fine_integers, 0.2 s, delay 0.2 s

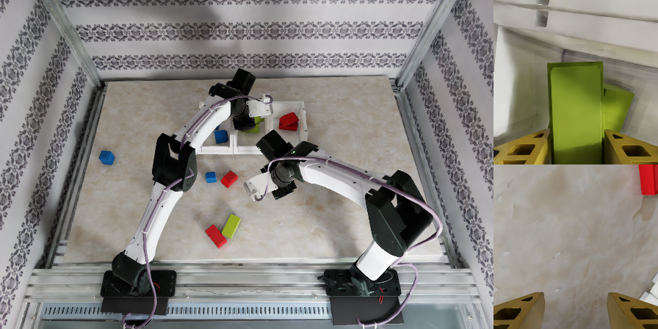R 267 -68 87, 21 19 -96, 85 44 28, 41. L 528 4 59, 36 -26 -90, -93 -20 -32, 31. Camera -163 -1 960, 49 1 -87, 0 -100 -1
26670,-6775,8694,15593,25944,4200,4086,52784,439,5863,-23009,19551,-7069,3121

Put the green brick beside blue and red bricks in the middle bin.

26671,-6773,8681,15595,25946,4196,4048,52910,132,5819,-23048,19651,-7294,4354
